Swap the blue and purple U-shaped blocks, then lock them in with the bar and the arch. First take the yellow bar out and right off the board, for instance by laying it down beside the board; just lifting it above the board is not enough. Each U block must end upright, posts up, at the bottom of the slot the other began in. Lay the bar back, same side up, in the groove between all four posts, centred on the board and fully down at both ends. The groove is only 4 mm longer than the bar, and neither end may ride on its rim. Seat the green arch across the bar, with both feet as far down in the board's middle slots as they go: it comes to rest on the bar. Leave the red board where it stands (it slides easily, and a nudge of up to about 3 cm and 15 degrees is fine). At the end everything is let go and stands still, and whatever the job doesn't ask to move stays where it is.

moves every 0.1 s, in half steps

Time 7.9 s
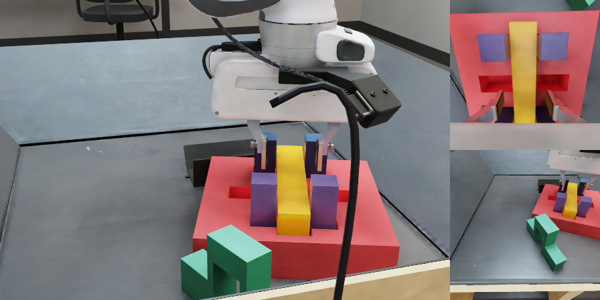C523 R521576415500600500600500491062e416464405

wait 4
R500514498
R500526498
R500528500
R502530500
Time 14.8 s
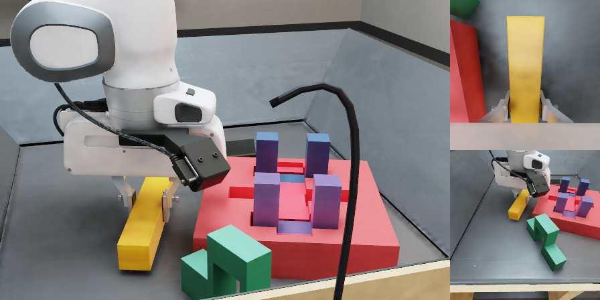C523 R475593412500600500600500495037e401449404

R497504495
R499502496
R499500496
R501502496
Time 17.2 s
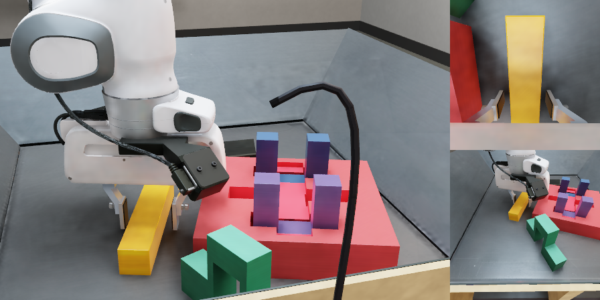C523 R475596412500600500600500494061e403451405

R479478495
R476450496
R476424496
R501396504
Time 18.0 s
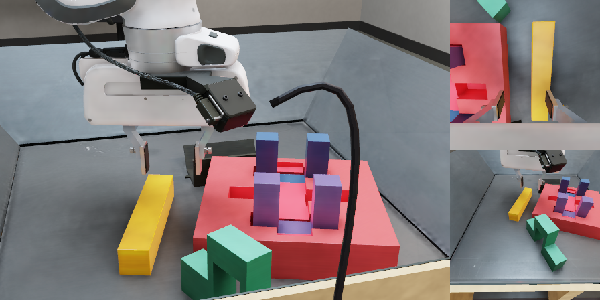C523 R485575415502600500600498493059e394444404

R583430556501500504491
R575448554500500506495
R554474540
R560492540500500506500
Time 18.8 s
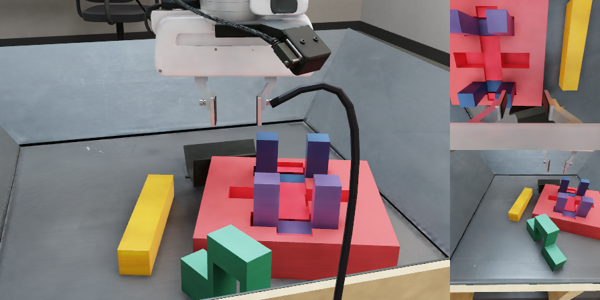C523 R505565425502600500600498493053e401450407

R545510532
R540508531
R536506528
R527504523
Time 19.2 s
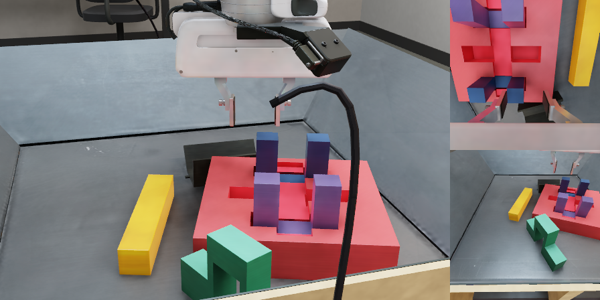C523 R511566428502600501600498493053e406454409

R521506522
R516510518
R514512518
R512512518
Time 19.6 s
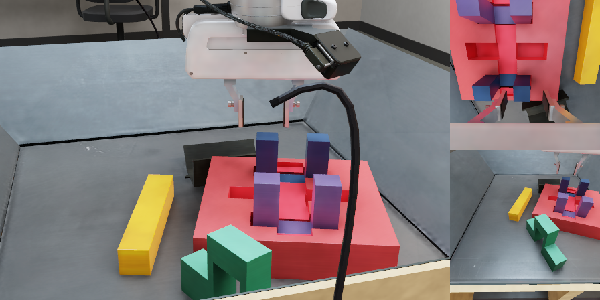C523 R513567429502600501600498493053e408456409

R508510517
R504506516
R503504513
R501502513
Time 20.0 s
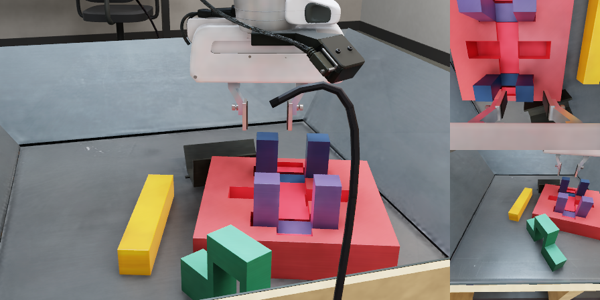C523 R514568430502600501600498493053e409457410

R499502512
R501502511
R502504509
R501504502
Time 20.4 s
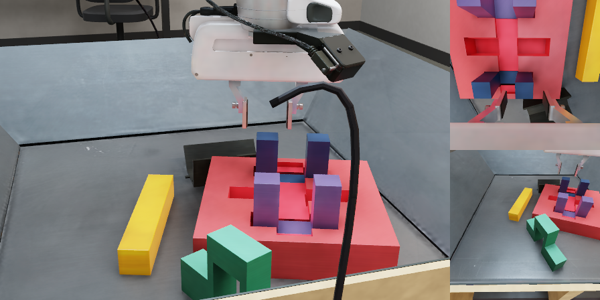C523 R514568431500600500600500493053e410458410

R502504500
R500504498
hold
hold
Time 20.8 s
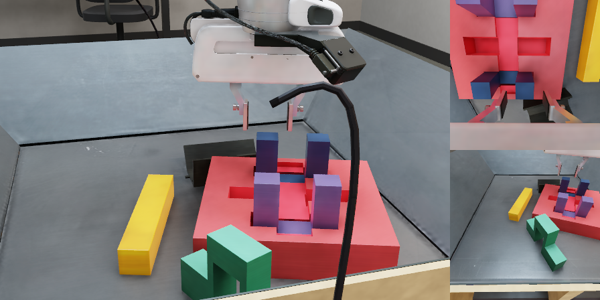C523 R514569432499600500600501493053e410459410

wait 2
R500514498
R502528499
R502530499
R504536499
R506534500
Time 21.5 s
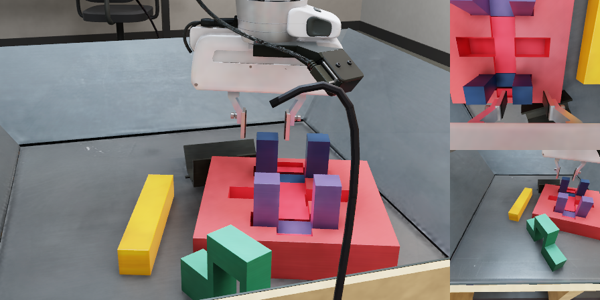C523 R514573432498600500600502493053e411460410

R508532500
R509528498
R509520498
R509518498
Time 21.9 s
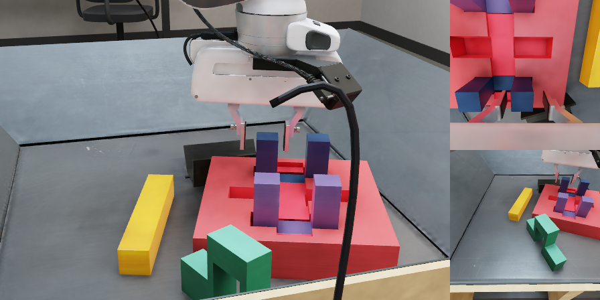C523 R514576432498600500600502493053e413461411

R509516498
R507516498
R507514498
R507510498
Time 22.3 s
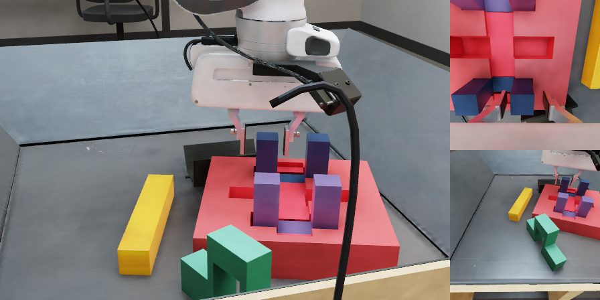C523 R514578432498600500600502494053e413462411

R507506498
R507504498
R507502498
R505504497
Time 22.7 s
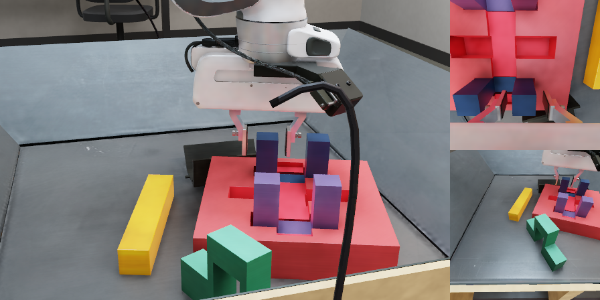C523 R514578432499600500600501493053e414463411

R502504499500502498460
R499504498500502498460
R498502500500500500462
R498500500500500500471
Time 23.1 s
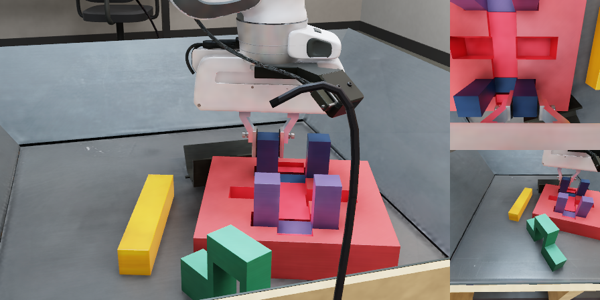C523 R515579431500600500600500493030e414463411

R498500500500500500471
R498500500500500500472
R498504500
R498506500
R498506500
R498506500
R498506500
R498506500
R498506500
R498506500
R498506500
R498506500
R488494497
R478482497
R478458497
R476434496
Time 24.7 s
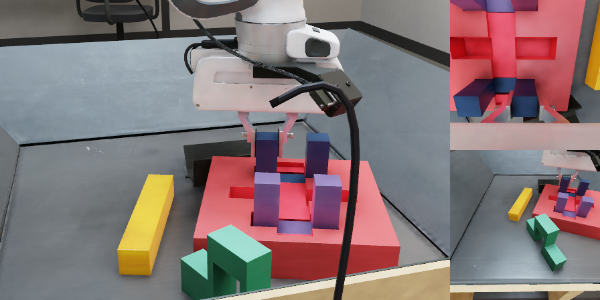C523 R514578431500600500600500493030e413462411

R479406495
R479384495
R483376471
R489376448
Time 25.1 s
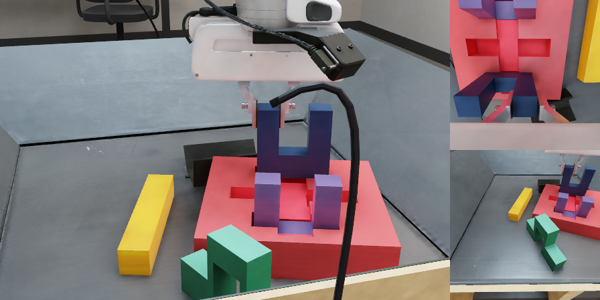C523 R515566430502600500600498492030e409457409

R500384411
R507392384
R511414383501496504490
R512430394503494505490
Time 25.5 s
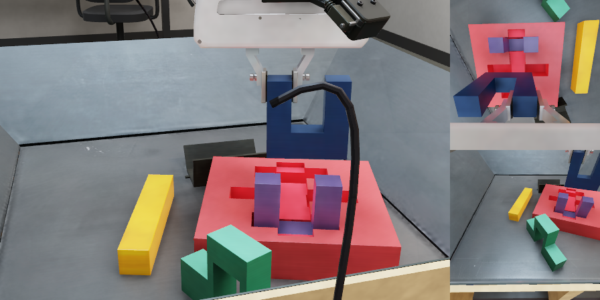C523 R517554416502600498600498491030e405452405

R511446408505494505490
R504460445505494505490
R503470449505494505490
R504476445507494506490
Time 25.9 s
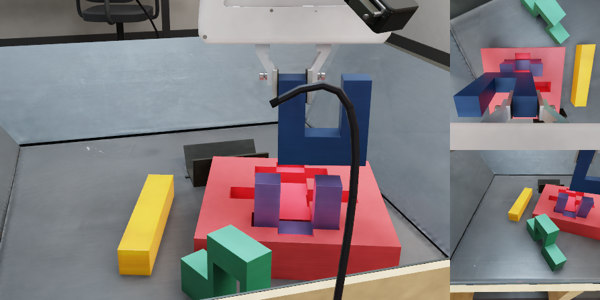C523 R519549401502600497600498491030e404452401

R505480431507494506490
R507480442507494506490
R509496440507496504490
R513512441509496504490
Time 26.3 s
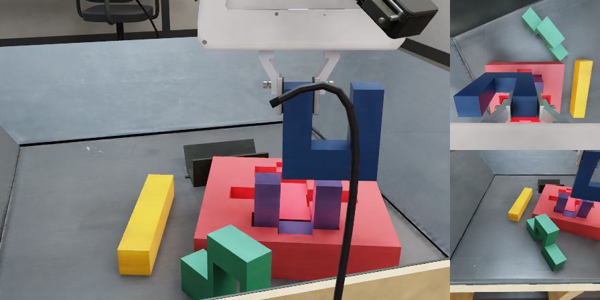C523 R519549389502600497600498491030e405453398

R514526436509494504490
R517546442509494504490
R519562449508494502490
R522572460508496500490
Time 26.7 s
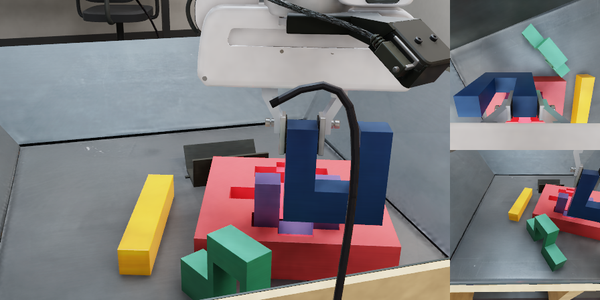C523 R519557379500600497600500491030e408456394

R522554479508496500490
R520558486508496500490
R521554491509494498490
R518550492509494498490
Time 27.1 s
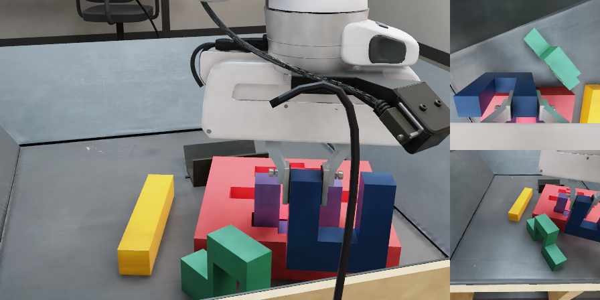C523 R520568375499600497600501491030e413461392

R516548494509496498490
R515542498506496500490
R516532500507496498490
R516524504507496498490
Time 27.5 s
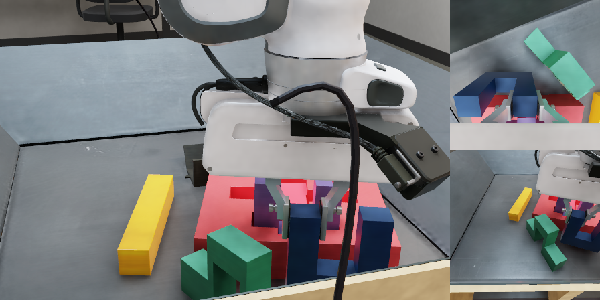C523 R520576374499600497600501491030e415465392

R516516504507496498490
R516510504506496500490
R516504504506496500490
R516502504506496500490
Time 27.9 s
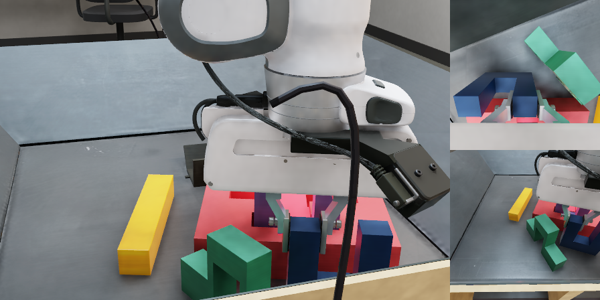C523 R520580374499600497600501491030e417466391

R515502506506496500490
R513504505506496500490
R511508505506496500490
R511512505506496500490
R511510505506496500490
R511510505506496500490
R511510505506496500490
R511510505506496500490
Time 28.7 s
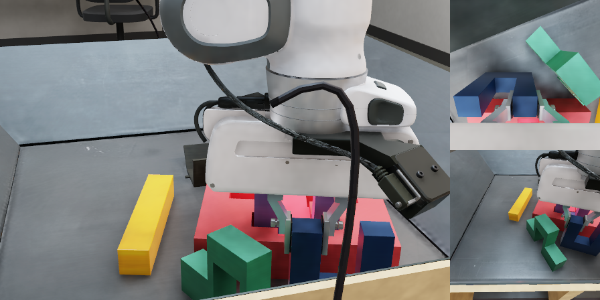C523 R520580374500600497600500492030e417467391

R511510505506496500490
R509510504506496500490
R507510506
R505510505
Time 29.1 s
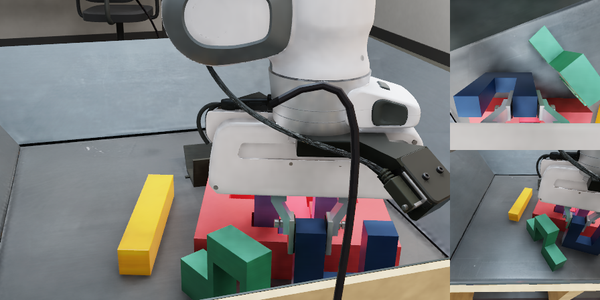C523 R521580374500600499600500493030e417467391

R503510505
R501510504
R499510504
R499510504
R499510504
R499506504
R499502504
R499502504501500502523
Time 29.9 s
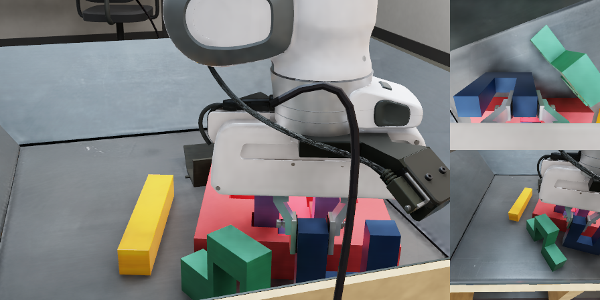C523 R522580374501600500600499493031e418468391

R499502504501500502523
R499502504501500502519
R501492504
R501482502
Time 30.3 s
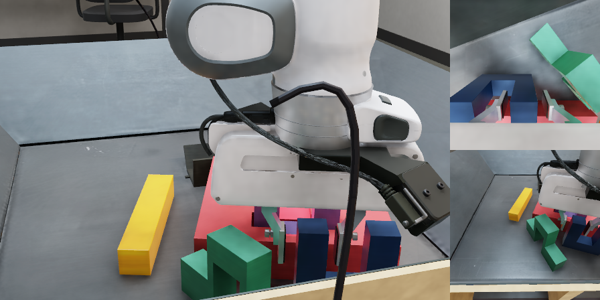C523 R522583374500600500600500493051e419469391

R501478502
R497480503
R482476506
R469474507
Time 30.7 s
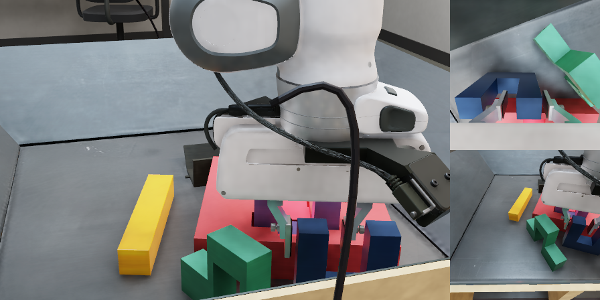C523 R523581374501600500600499493051e418469391

R467452506
R468432504
R463418532
R461412558
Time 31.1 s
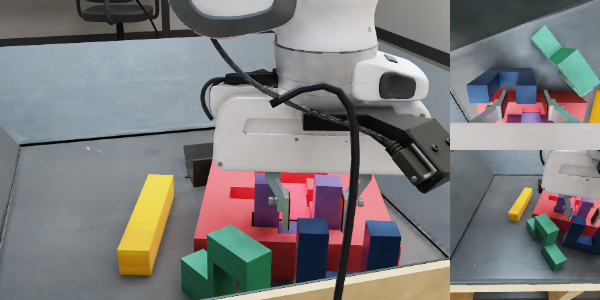C523 R522572376501600500600499494051e415464392

R454436583
R449462594
R446486590498506501500
R454500560497508503500
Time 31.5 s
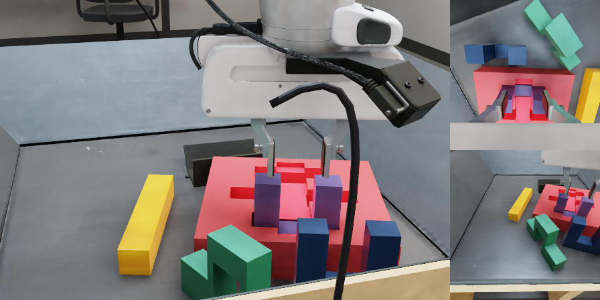C523 R519565389500600502600500496051e410458396

R458506543498508501500
R465506530496508499500
R469504525497508497500
R471502526497506497500
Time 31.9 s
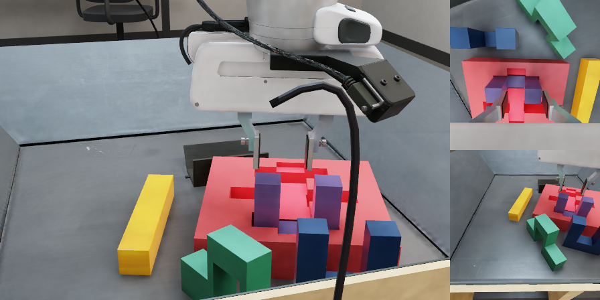C523 R516566395499600502600501495051e409456398

R474500522497506497500
R477504517497506497500
R478508513497506497500
R479512509497506497500
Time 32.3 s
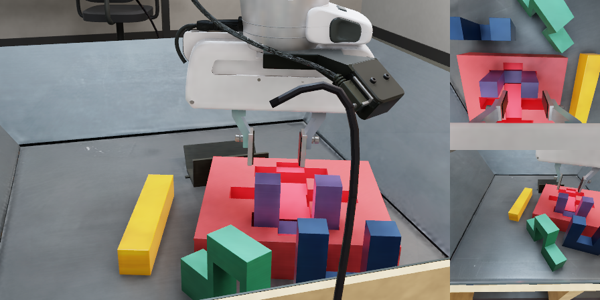C523 R514566397499600502600502495051e408456399

R482512508497506497500
R484510504497506497500
R487506503497506497500
R487506501497506497500
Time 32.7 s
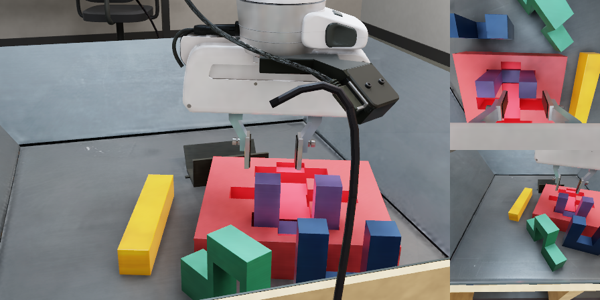C523 R514568398498600502600502495051e408456399

R489504501497506497500
R489506501497506497500
R489506501497506497500
R491506502497506497500
R492508500497506497500
R492508500497506497500
R492508500497506497500
R492504500496504499500
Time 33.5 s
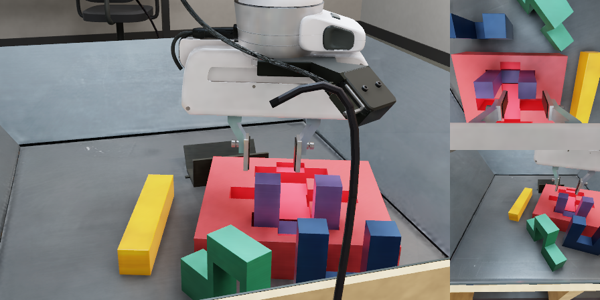C523 R513568398499600502600501494051e408456399

R494502499
R494502499
R494502499
R494502499
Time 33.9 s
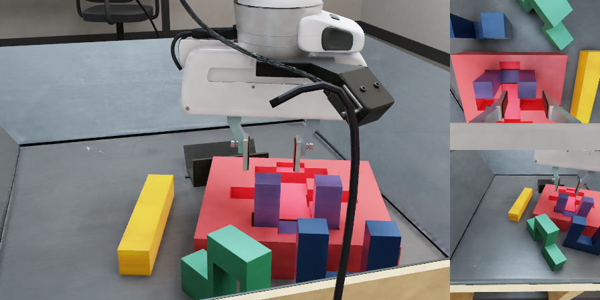C523 R513569399499600502600501493051e408456399

R495502497
R495500495
R497496495
R497496495
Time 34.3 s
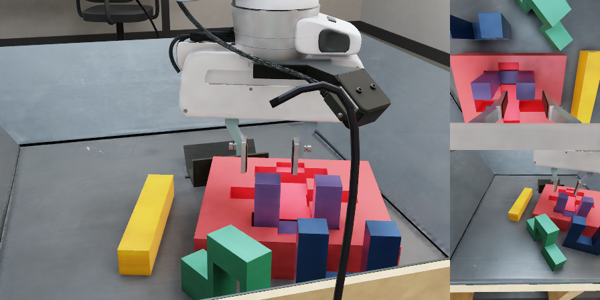C523 R513569398499600501600501492051e408456400

R499496498
hold
hold
hold
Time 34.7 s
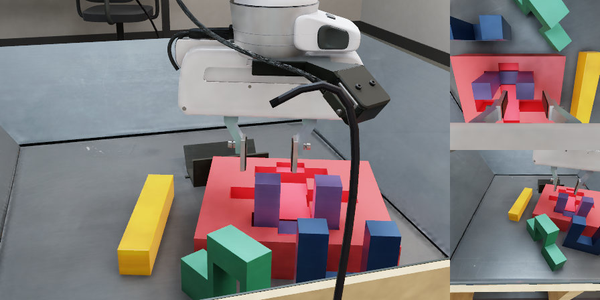C523 R512569398499600500600501492051e408455400

hold
R502518499
R502530499
R504532499
R506538500
R508542500
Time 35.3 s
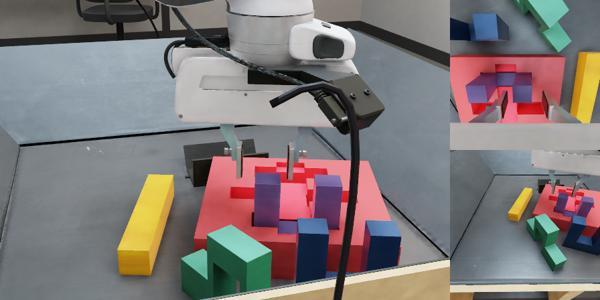C523 R511571398499600500600501492051e408456400

R510542501
R510540501
R512532501
R511530499
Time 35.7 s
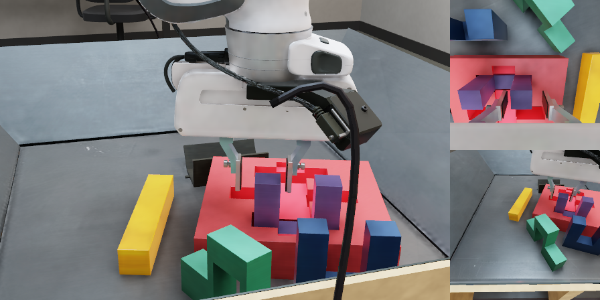C523 R511575398499600500600501492051e410457400

R511528499
R511528499
R510524501
R510520501
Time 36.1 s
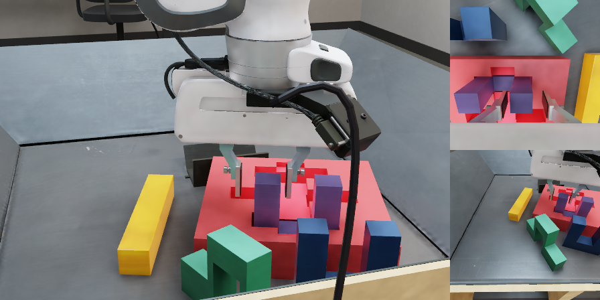C523 R511577398499600500600501492051e410458400

R510516501
R510514501
R511514499
R511514499
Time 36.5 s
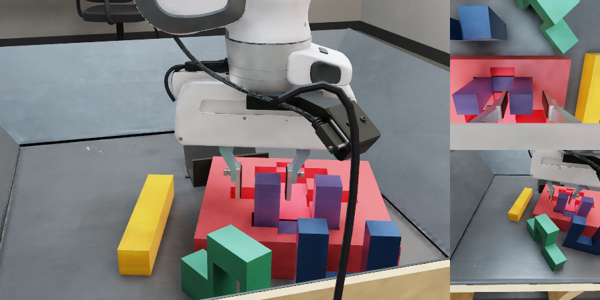C523 R511578398499600500600501492051e411458400

R511510499500500498460
R511506499500500498460
R508500500500500500463
R504500499500500500472
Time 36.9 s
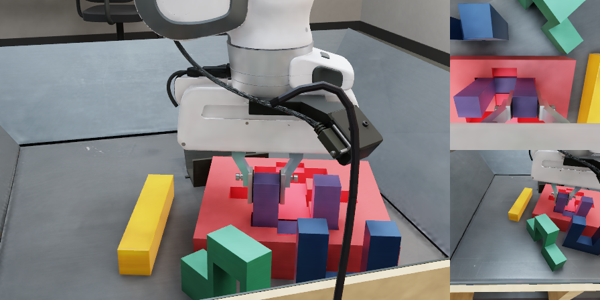C523 R512579398500600500600500492030e411459400

R502500499500500500472
R502500499500500500471
R502502500
R502506500
R502506500
R500506500
R500506500
R500506500
R500506500
R500506500
R500506500
R500506500
R492494500
R482482499
R482460499
R482436499
R479410501
R479386501
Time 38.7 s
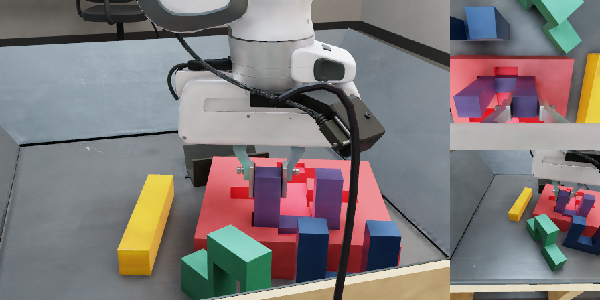C523 R513575398501600500600499493030e410458400

R481386526
R483396551
R484426579
R487452602
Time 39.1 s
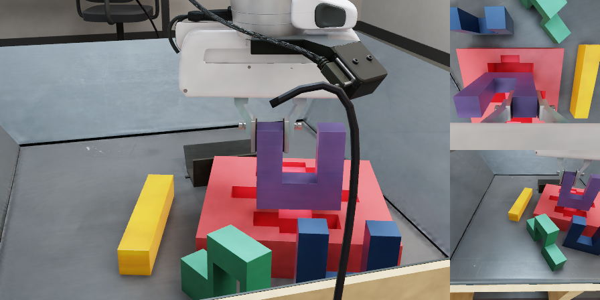C523 R513564404502600500600498492030e406453402

R489470607
R492478603
R495482592
R499484576
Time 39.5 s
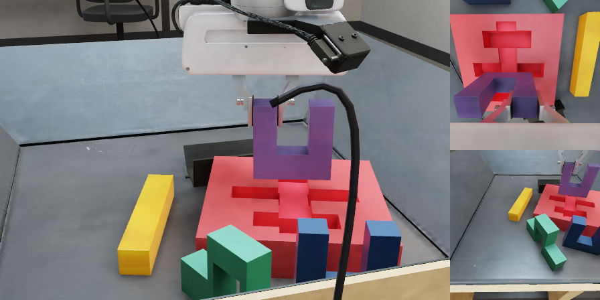C523 R513562419502600500600498493030e405453406

R500486549
R501492537
R500494531
R498496531
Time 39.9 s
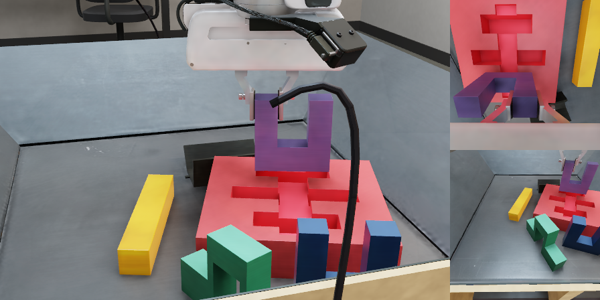C523 R514563426502600500600498492030e407454409

R498494532
R497492528
R497494522
R494496515
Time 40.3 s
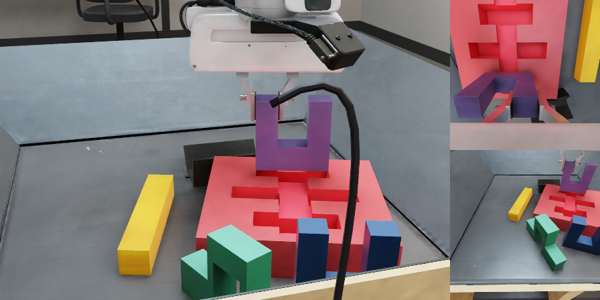C523 R514565430502600500600498492030e408456410

R495500511
R496498509
R496494507
R498490508
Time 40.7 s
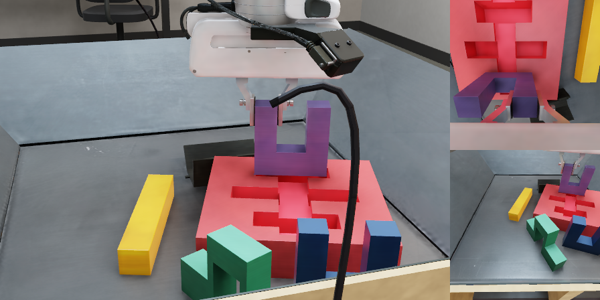C523 R514567430501600500600499492030e408457410

R498486508
R498486508
R498486508
R497488505
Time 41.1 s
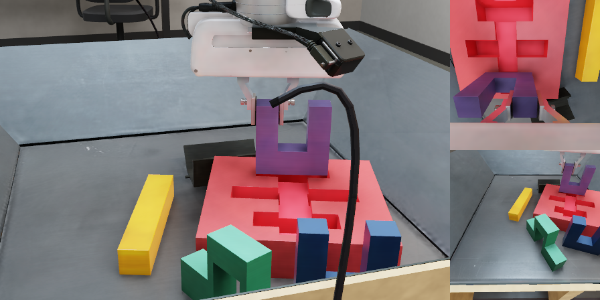C523 R514566431501600500600499492030e409457410

R495490503
R495492503
R495492503
R498494501
R498494500
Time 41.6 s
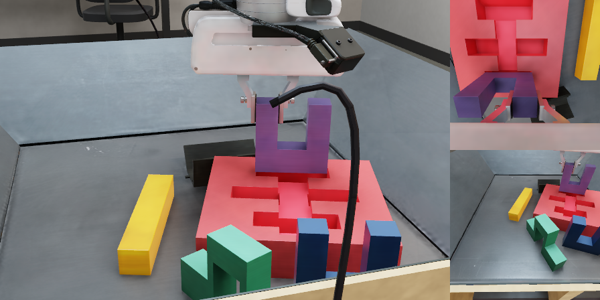C523 R514566432501600500600499493030e409457410

R499496498
R497498497
R497498497
R497498497
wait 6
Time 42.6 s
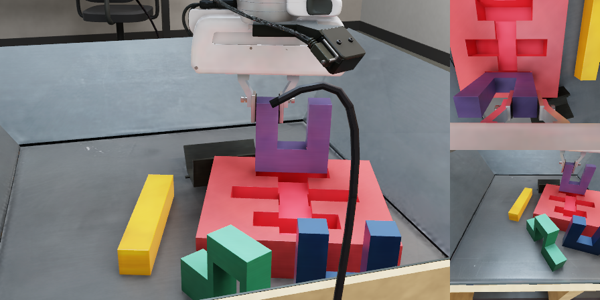C523 R514566431500600500600500492030e409457410

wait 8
R500506502
R503510503
R505512503
R507512504
R508514502
R510514502
R510514502
R510514502
R510514502
R510514502
R510512502
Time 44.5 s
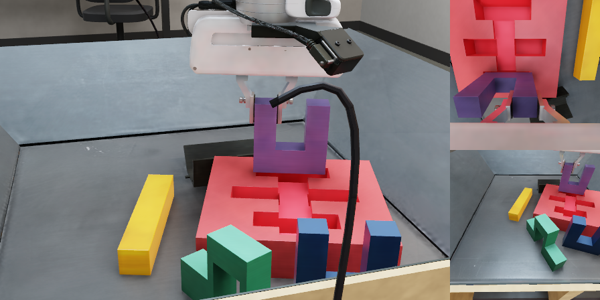C523 R514566431500600500600500493030e409457410

R512510503
R512506503
R514502503
R512500503
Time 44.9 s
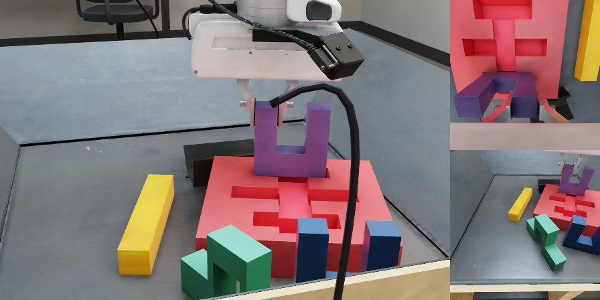C523 R514567431499600500600501493030e409458410

R510500502
R506500501
R504500501
hold
